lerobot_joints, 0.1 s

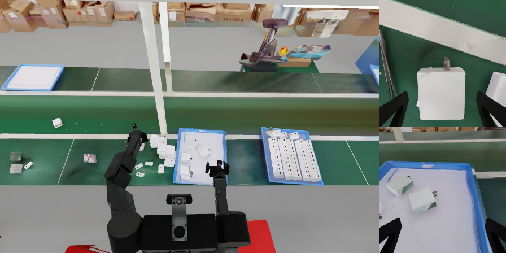R joints 4 4 -1 -106 -5 -1 31, 447 -223 116, 94 0 -33, 0 -100 -2, 99. L joints 57 -20 -54 40 58 29 -64, 634 299 66, 25 8 -96, 30 -96 0, 81. Camera -116 -16 1338, 57 -3 -82, -2 -100 2
{"right_j1.pos": 3.7, "right_j2.pos": 4.0, "right_j3.pos": -0.8, "right_j4.pos": -105.7, "right_j5.pos": -5.2, "right_j6.pos": -0.9, "right_j7.pos": 31.1, "right_grip.pos": 99, "left_j1.pos": 57.5, "left_j2.pos": -20.1, "left_j3.pos": -53.8, "left_j4.pos": 39.6, "left_j5.pos": 58.5, "left_j6.pos": 29.3, "left_j7.pos": -63.7, "left_grip.pos": 81}

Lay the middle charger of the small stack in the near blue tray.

{"right_j1.pos": 3.5, "right_j2.pos": 3.7, "right_j3.pos": -0.7, "right_j4.pos": -105.8, "right_j5.pos": -4.9, "right_j6.pos": -1.0, "right_j7.pos": 31.3, "right_grip.pos": 99, "left_j1.pos": 57.0, "left_j2.pos": -19.2, "left_j3.pos": -53.8, "left_j4.pos": 37.6, "left_j5.pos": 58.6, "left_j6.pos": 29.0, "left_j7.pos": -62.7, "left_grip.pos": 61}
